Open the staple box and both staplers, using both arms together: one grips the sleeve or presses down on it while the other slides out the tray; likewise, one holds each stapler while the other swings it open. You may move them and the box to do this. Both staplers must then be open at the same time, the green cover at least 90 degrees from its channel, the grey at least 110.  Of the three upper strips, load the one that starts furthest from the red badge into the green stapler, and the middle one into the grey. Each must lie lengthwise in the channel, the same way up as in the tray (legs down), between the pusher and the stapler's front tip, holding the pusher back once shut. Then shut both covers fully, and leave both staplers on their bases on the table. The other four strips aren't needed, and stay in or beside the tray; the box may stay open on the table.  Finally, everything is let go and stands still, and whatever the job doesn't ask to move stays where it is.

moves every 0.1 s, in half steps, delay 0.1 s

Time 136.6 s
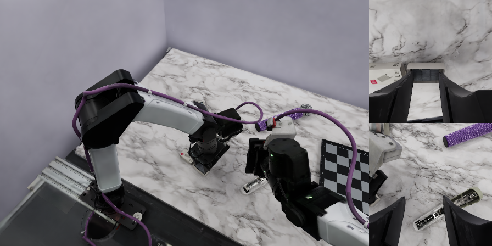C552 R551644335503544590600499498055 L513677343516597517571501430037

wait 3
L502496499
L503492501501500497500
L504488503
L505486502502500495500
L508480502503500494500
L508474502504500491500
L512466505505500488500
L512458505506500485500
L512460505506500485500
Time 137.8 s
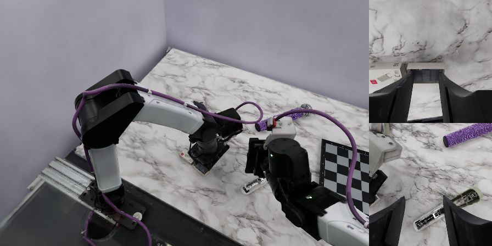C552 R551644335503544590600499498055 L513677343517597518571501430037

L512462505507500487500
L509470504504500491500
L506476503504500491500
L506476503502500492500
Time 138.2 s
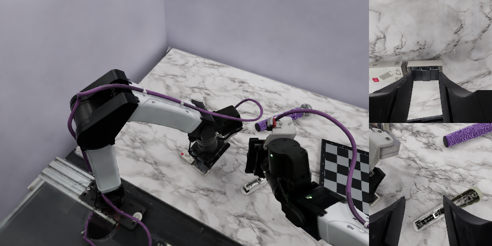C552 R551644335503544590600499498055 L514675344519596519571500430037

L506476503502500492500
L505478502503500494500
L504484500
L502494499
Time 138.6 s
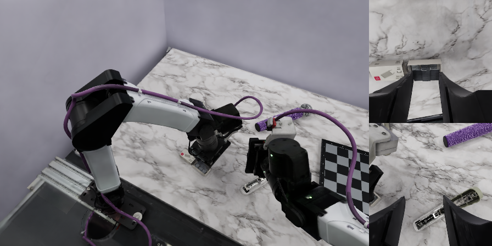C552 R551644335503544590600499498055 L515672344522595520571498430037

hold
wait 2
L489502488
L478502478498498505500
L466504469497496506500
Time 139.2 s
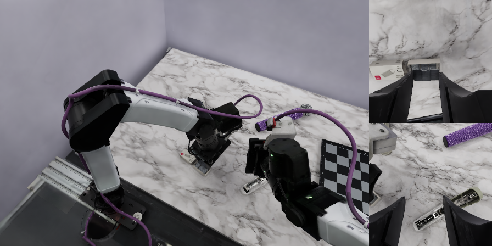C552 R551644335503544590600499498055 L515672343523595520571498429037

L457504465496494509500
L452506463497494511500
L451506466497494511500
L461506476497494511500
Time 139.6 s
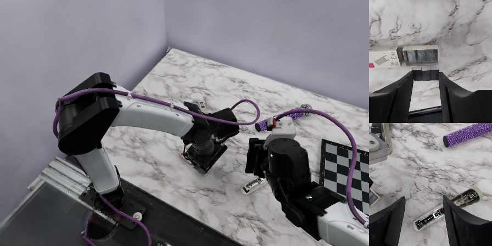C552 R551644335503544590600499498055 L510672337520596518571498430037

L468514484499494510500
L474520490499494507500
L477530492499496507500
L482530496
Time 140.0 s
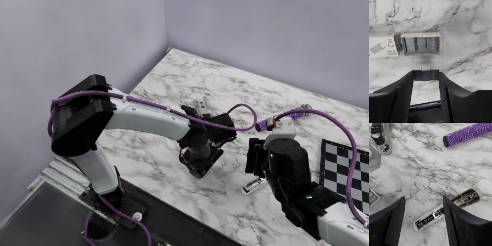C552 R551644335503544590600499498055 L506674335516597516573500431037

L495522503
L500522504
L500526504
L497524504
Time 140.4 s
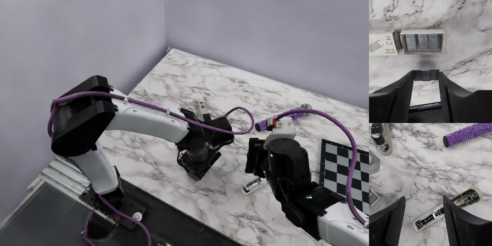C552 R551644335503544590600499498055 L506675335517597517573499432037

L497526502
L495526503
L492528502
L492530502
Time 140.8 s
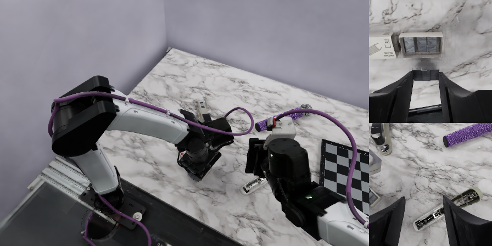C552 R551644335503544590600499498055 L507676335518597517573498432037

L492526502
L492522502
L492520502
L492518502
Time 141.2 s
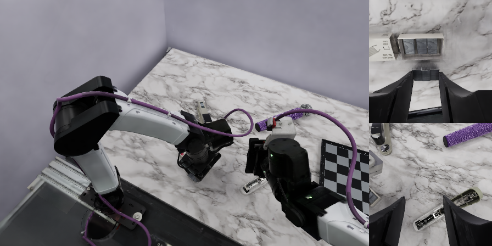C552 R551644335503544590600499498055 L507677335518597517573498432037

L492518502
L492516502
L494512501
L498504501
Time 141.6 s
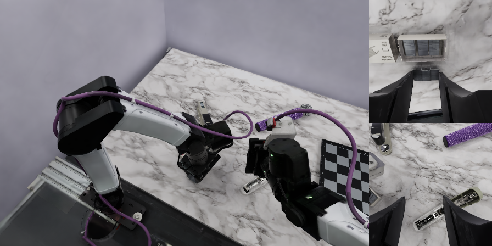C552 R551644335503544590600499498055 L506679335516597517573500432037

hold
L498502501502500499514
L498502501502500499513
L500500500500500500510
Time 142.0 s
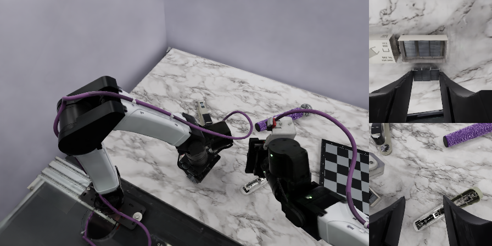C552 R551644335503544590600499498055 L505679335516597518574501432049

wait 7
L505488502502500495500
L510478501502500492500
L514466504504500486500
L518454504506500483500
L518428508506500483500
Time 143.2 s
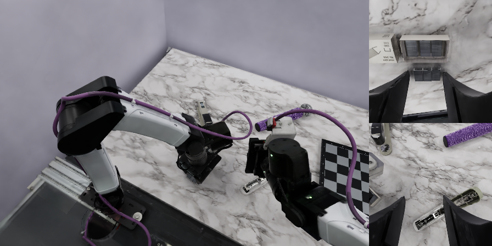C552 R551644335503544590600499498055 L506678335518597519574500432049

L513408511507498484500
R492506509502498499500 L502402531509488488500
R483514519 L495400553512480489500
R478520526504496500500 L485410563514474492500
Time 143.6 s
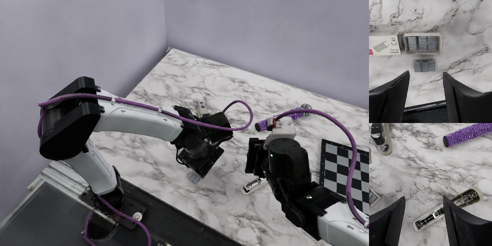C552 R550645336503545589600499498055 L508666339525594523576496435049

R465530540507494501500 L475418574514470497500
R454530553513492502500 L473418575517470497500
R445528561517490502500 L474416577517470497500
R437528568520488503500 L474414577519468496500
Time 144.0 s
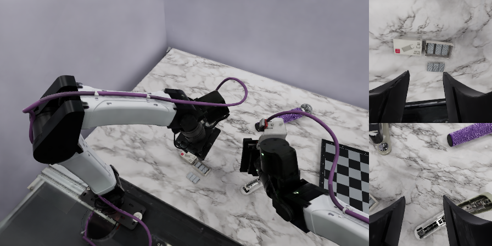C552 R547653341502545589600498499055 L506658348522593530584498445049

R431518573525488504500 L474412577520468495500
R429510581528488505500 L473414575520468495500
R440486568526490506500 L476432555516476496500
R439484571529490507500 L478436551514478497500
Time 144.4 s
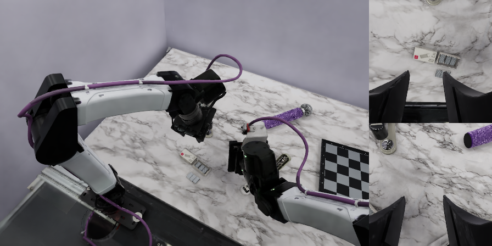C552 R540663348498542591600497503055 L504649358519590539591500457049

R437486572529488507500 L477438549514478497500
R431500578528488505500 L479432553516478496500
R444504559521490504500 L483442547514482497500
R446500551520490503500 L484454537512484498500
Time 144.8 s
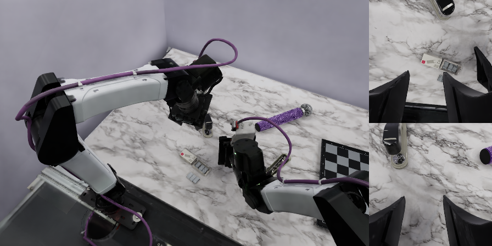C552 R534668357494536593600498507055 L502642364517588545594500466049

R451488548521490504500 L483464528509488500500
R449486552521490504500 L487468526509488500500
R453494543518492504500 L487466526509490500500
R458496535515492503500 L490470524509490500500
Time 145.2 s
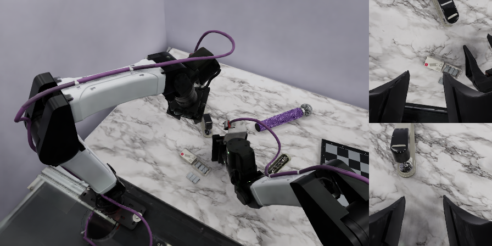C552 R530669362492531595600498509055 L501640366516587547595500469049

R465490527514494504500 L491474521507492501500
R468488525513494502500 L492478518507492501500
R470486524513494502500 L493480516507494501500
R468490525513494502500 L493482516507494501500
